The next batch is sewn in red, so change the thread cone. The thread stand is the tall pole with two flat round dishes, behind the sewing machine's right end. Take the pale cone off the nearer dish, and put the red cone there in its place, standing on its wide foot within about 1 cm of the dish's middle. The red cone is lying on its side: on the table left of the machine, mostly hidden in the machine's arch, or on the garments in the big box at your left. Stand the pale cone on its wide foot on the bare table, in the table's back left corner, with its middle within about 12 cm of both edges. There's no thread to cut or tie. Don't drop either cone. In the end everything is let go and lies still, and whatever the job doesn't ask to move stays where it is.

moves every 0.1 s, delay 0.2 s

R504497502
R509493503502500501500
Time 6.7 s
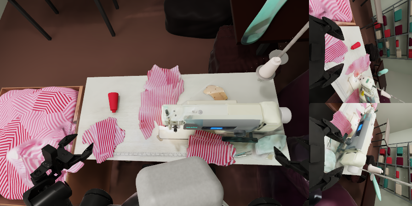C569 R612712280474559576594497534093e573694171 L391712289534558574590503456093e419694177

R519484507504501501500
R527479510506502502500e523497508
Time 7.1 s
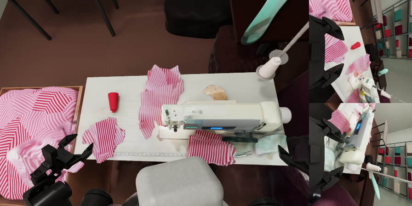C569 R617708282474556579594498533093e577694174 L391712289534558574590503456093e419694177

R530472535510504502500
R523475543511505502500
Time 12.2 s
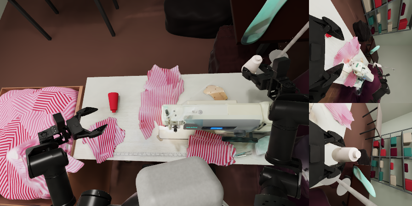C569 R592707371481552583597498524061e590693241 L420699313574546549557497418093e395693204

R439486491501477498490 L549470524502517500500
R440483489501478498490 L549471523501516500500
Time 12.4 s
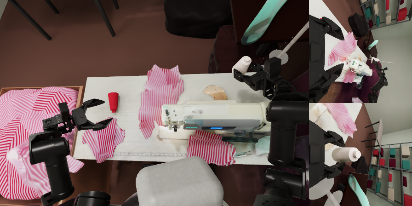C569 R576706369463551577589497545061e593692240 L431692320581544538544497410093e391690217

R439482487500478499490 L549470521501515501500
R440480486499478499490 L548469521501515502500
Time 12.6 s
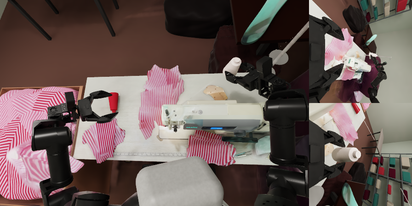C569 R566704367455552573584496555061e594690241 L439688324584544532536498407093e389688225

R441479485499478498490 L548468520501514502500
R441479484500479498490 L548467519501513502500
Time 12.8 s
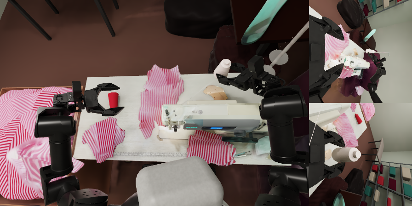C569 R554702364444553564574497567061e595688244 L448682328587544523526499404093e388684236

R441480482500480499490e492490522 L548467518501513502500e513469555
R441481480499479499490 L547467518500513503500e517467553
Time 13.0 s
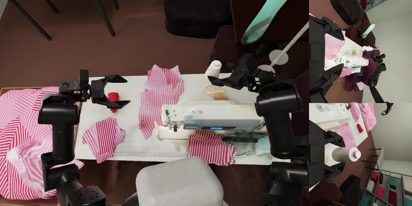C569 R542698360436554554563497578061e596685248 L457676332588545515517499401093e390679248

R441480479499480499490 L538473516500511503500
R442480478500481499490 L533477513501509502500
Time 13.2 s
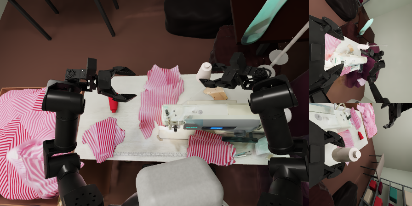C569 R528695355427555541548499588061e594683253 L469668336588547505506499400093e393672260

R443481477500481499490 L522485509500505501500
R444482477500481499490 L515490505500503500500
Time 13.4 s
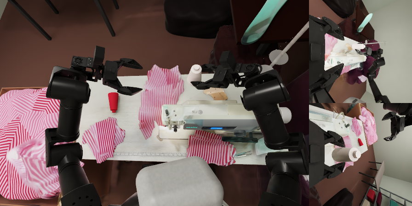C569 R519692351424556533539499592061e592681257 L474664338588548501501500400093e396669266

R454483482500484499490 L506496503e498489505
R461486484500486500490 L503499501e494490501
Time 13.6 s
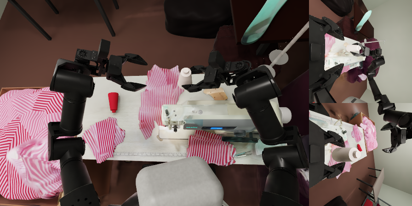C569 R508689346421557522527500596061e589679261 L478661340588548498498500400093e399666270

R475490490500491500490 L498501501
R483493494500494500490
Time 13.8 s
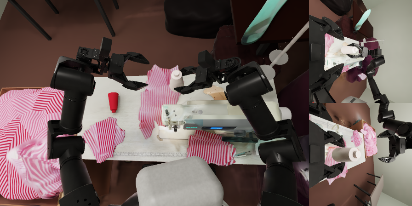C569 R499687342419557513516500599061e586676265 L479660340588548497497500400093e399664271

R492495498
R496496499
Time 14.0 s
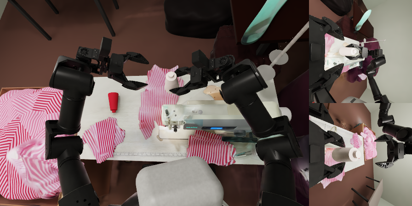C569 R495685340418557508511501599062e584675267 L479661340588548497497500400093e398663271

R499497500
R500498500
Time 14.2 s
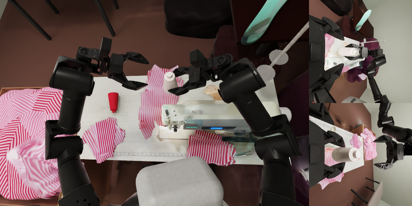C569 R493685340418557507509501600062e584675268 L479661340588548497497500400093e398663271

R499497500
R499497500
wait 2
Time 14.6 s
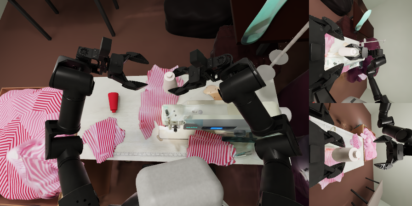C569 R493684340418557507509501600062e583674268 L479661340588548497497500400093e398663271

hold
L505503500
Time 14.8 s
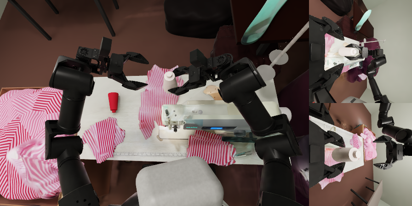C569 R493684340418557507509501600062e583674268 L479660340588548497497500400093e398663271

L509505500
L520511499
L528516498
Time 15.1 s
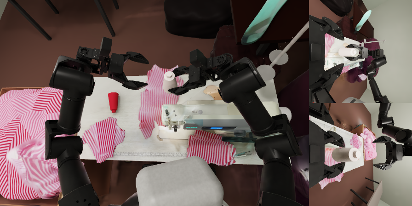C569 R493684340418557507509500600062e583674268 L480661341588548498497500400093e399664271

L530517496
L528516496
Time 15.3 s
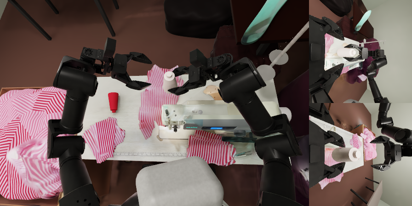C569 R493684340418557507509500600062e583674268 L484663341588548498498500400093e400665272

L525514497
L523514497
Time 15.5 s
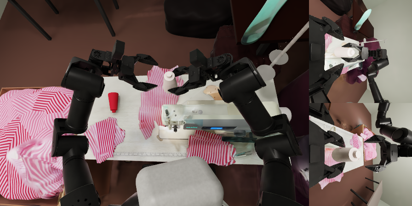C569 R493684340418557507509500600062e583674268 L489666341588548498498500400093e403667272

L517510498
L512507498
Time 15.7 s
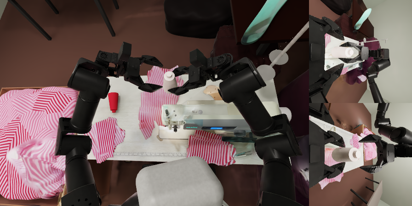C569 R493684340418557507509500600062e583674268 L495669340588548498497500400093e405669273

L506504499500500500460
L503503499500500500460
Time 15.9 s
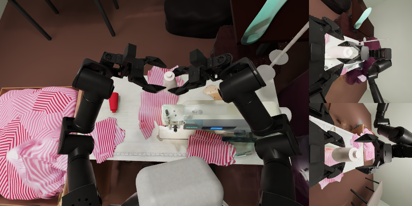C569 R493684340418557507509500600062e583674268 L497670340588548498497500400093e406669273

L501501499500500500460
L501501499500500500460
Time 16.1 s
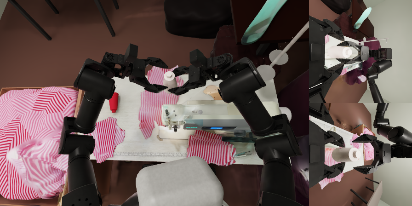C569 R493684340418557507509500600062e583674268 L498671340588548498497500400070e407670273

L501501499500500500460
L501501500500500500460
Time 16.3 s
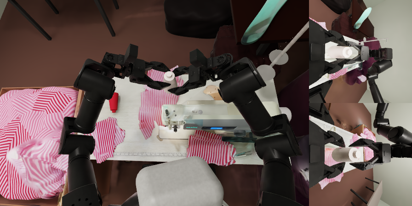C569 R493684340418557507509500600062e583674268 L498671340588548498497500400053e407670273

L501500500500500500460
L500500500500500500460
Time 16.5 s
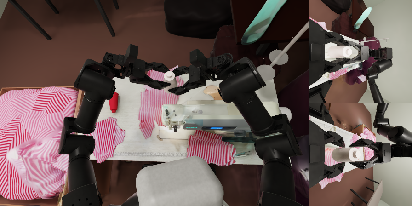C569 R493684340418557507509501600062e583674268 L498671340588548498497500400050e407670273

hold
hold
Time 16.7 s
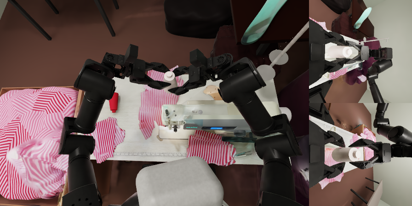C569 R493684340418557507509501600062e583674268 L498671340588548498497500400050e407670273

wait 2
R500500499500500500531
R500500499500500500531
R500500500500500500528
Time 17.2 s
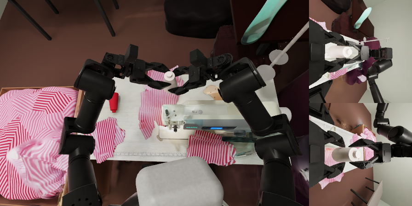C569 R493684340418557507509500600062e583674268 L498671340588548498497500400050e407670273

R502502502500501499514
R502502501
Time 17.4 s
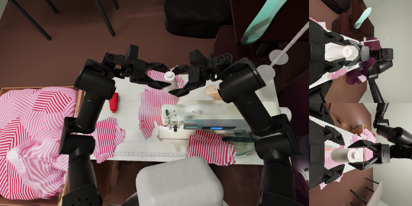C569 R493684340418557507508500600088e583674268 L498671340588548498497500400050e407670273

hold
hold
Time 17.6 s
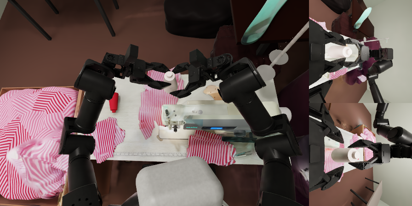C569 R493684340418557507508500600092e583674268 L498671340588548498497500400050e407670273

hold
R505497501
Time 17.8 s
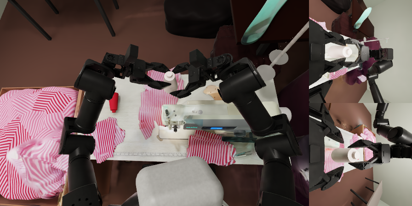C569 R493684340418557507509500600092e584674268 L498671340588548498497500400050e407670273

R509494500
R520485499 L499500501
R528478498 L498501501
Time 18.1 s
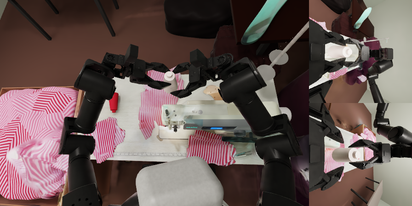C569 R494684340418557507509500600092e584674268 L498671340588548498497500400050e407670273

R533475499 L490504506500496500490
R532476498 L482508511500493500490
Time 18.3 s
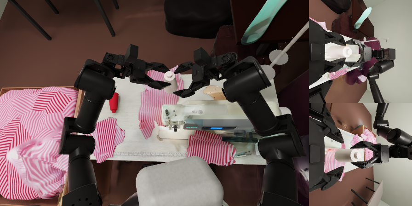C569 R500680339419558507509501600092e588672268 L498671340588548498497500400050e407670273

R524482499 L470512518500488500490
R516486499 L462515522500485500490
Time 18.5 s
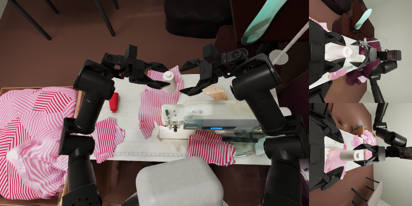C569 R506675339419558507509501600092e591670267 L495673342588548502502500400050e405671271

R507493499 L453519526500483500490
R503496500 L449521529500481499490
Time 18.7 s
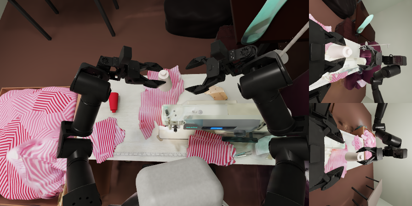C569 R509673339419558507509500600092e593668267 L490675345587548508509500400050e403672269

L447522530500480499490
L447522530500480500490
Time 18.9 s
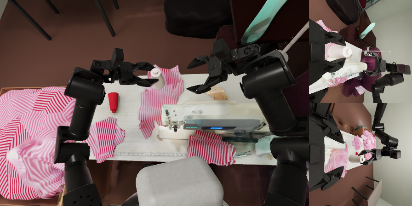C569 R510672339419558507509500600092e594668267 L478680352585548522525500403050e399675264

L446522529500480500490
L445522528500479500490e500516483
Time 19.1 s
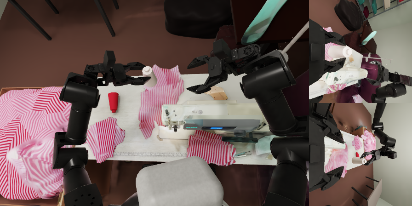C569 R510672339419558507509500600092e594668267 L468684358581548534538500408050e397677260

L444523526500478500490e503517483
L446522524500479498490
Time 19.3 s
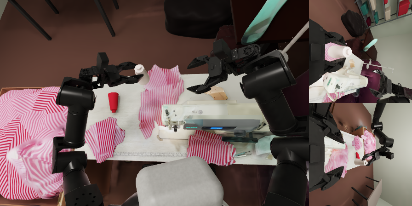C569 R510672339419558507509500600092e594668267 L456689364575548546552501414050e397680257

L445523522500478499490
L443523522500477500490
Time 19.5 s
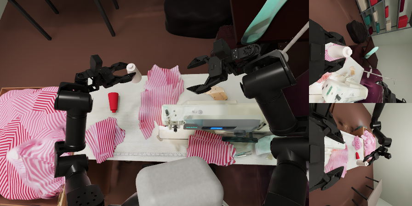C569 R510672339418557507509500600092e594668267 L448692368570548554561501421050e397682254

L445523520501478499490
L444523520501478499490
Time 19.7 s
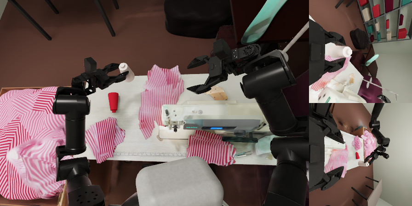C569 R510672339418557507509500600092e594668267 L437697373560548564573501432050e398685252

L445526517500477499490
L446527515500477500490
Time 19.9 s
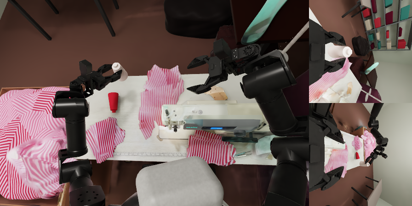C569 R510672339418557507509500600092e594668267 L425701377549547573583501444050e400688250

L447531511500477499490
L447532508500476499490
